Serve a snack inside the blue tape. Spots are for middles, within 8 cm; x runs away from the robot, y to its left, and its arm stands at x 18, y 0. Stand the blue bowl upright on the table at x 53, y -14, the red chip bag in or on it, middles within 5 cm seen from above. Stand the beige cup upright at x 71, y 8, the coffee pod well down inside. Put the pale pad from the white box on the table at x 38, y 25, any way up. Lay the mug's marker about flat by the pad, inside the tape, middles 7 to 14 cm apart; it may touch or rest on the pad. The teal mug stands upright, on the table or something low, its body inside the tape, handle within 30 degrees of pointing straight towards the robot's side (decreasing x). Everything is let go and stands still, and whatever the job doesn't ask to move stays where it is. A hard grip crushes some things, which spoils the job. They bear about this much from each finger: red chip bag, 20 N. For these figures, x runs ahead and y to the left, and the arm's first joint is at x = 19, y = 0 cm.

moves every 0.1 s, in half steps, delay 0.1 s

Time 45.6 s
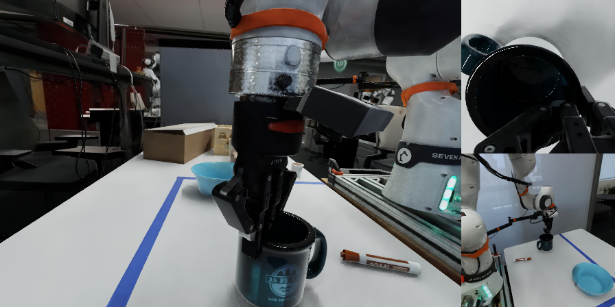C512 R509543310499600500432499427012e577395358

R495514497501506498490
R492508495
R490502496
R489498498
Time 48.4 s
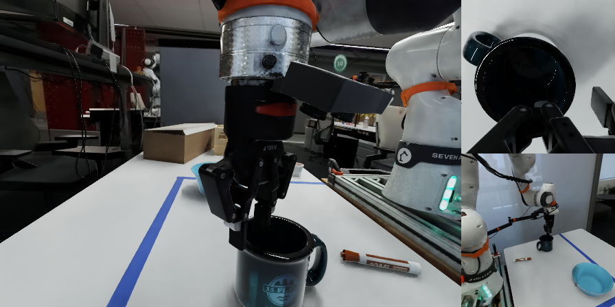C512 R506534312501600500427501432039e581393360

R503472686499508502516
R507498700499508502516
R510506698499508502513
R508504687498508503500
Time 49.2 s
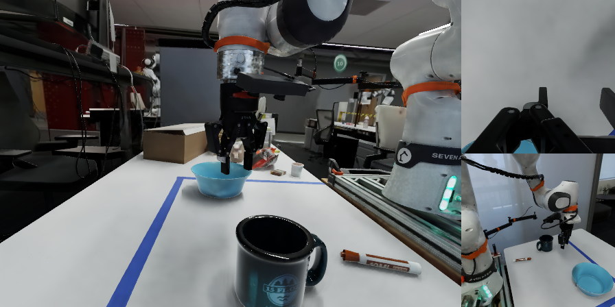C512 R505534368503600501418503443056e589388374

R567498667497506508500
R578498662499508506500
R589498655500508507500
R596498652500510507500
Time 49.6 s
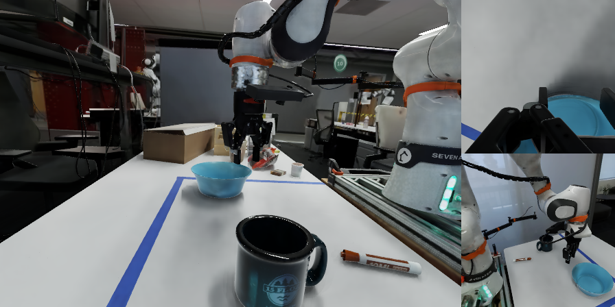C512 R514536394504600500414503449056e593387379

R603498648502508508500
R610496645502508508500
R615496641502508508500
R620496637502506508500
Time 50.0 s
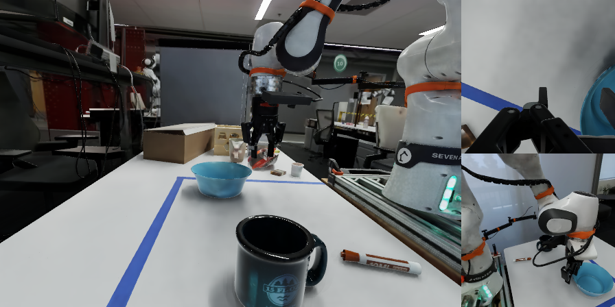C512 R529537417504600499409503458056e599386384

R623496631503506507500
R625498628505506508500
R624498625505506508500
R625500624505504508500
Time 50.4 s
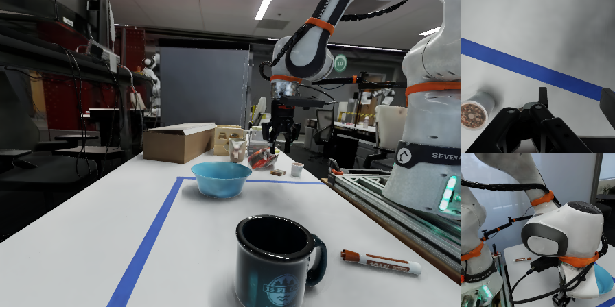C512 R547538438503600498406502465056e605386388

R616500613506504506500
R605500604504502505500
R578502579505500503500
R554502565505498503500
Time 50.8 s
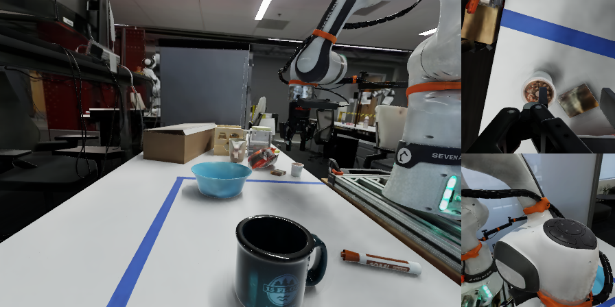C512 R564538453501600498405500470056e608386391

R527502540505496503500
R512504526506494501500
R505504518504494500500
R503504514504494500500
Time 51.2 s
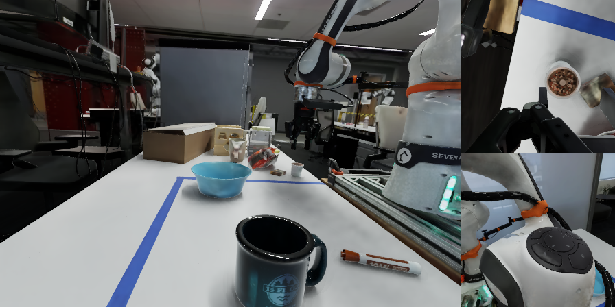C512 R567538457501600498404500471056e608386392

R503502514504494500500
R501502513503494502500
R503502511503496502500
R502500508
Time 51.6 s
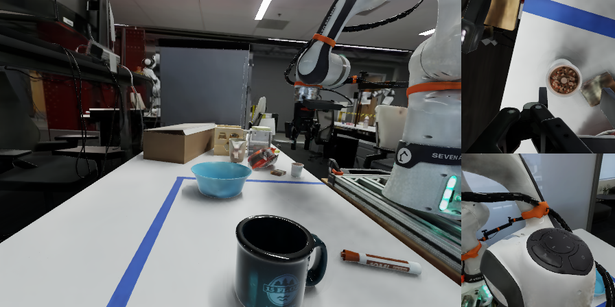C512 R567538458500600499405500469056e607386392

R502500504
hold
hold
hold
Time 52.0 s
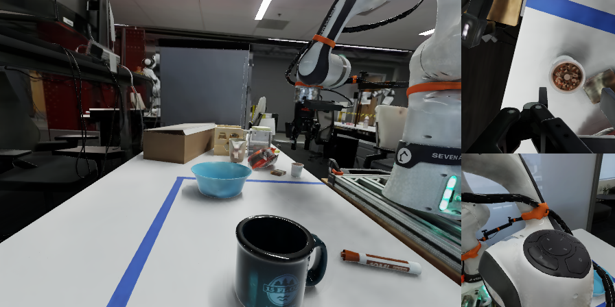C512 R568538459500600500405500468056e607386392

hold
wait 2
R498522499
R498542499
R498562499
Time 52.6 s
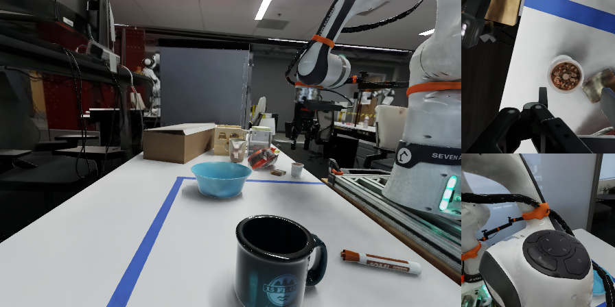C512 R567539459498600499405498469056e604387393

R499576497
R501570498501496494500
R501558503501496494500
R501546510501498494500
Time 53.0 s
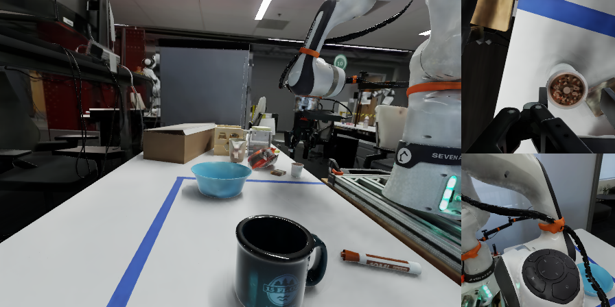C512 R567549457499600499405499469056e594390397

R499536513
R499522513
R498512511
R498504511
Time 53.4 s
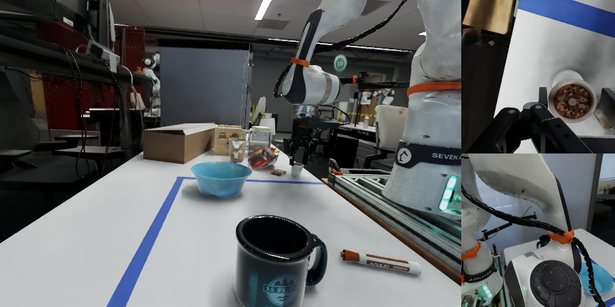C512 R568553458501600499405501469056e587393400

R496500510
R496498507
R497498505
R498498503500498500460
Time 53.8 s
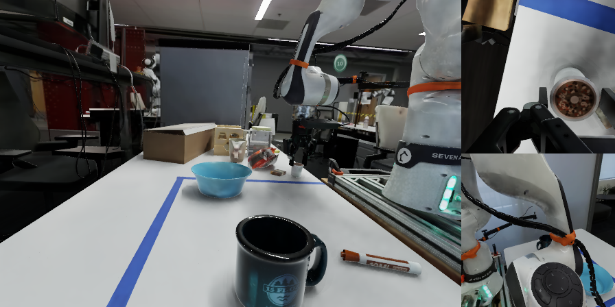C512 R567553459501600500405500469056e587393400

R499500502500500500460
R500500500500500500460
R501500498500500500460
R501502498500500500460
